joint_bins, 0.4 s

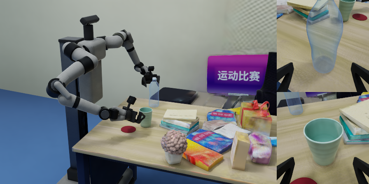R joints 19 75 -13 -127 34 -11 -37, 348 -108 103, 31 90 -32, 94 -33 -2, 89. L joints -10 95 -58 -88 65 -59 -55, 287 364 129, 47 -81 -35, -87 -50 1, 89. Camera 921 -1649 847, -33 88 -34, 94 35 0

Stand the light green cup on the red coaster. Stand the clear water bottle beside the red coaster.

118 89 113 133 101 150 127 254 122 115 130 116 101 146 157 255
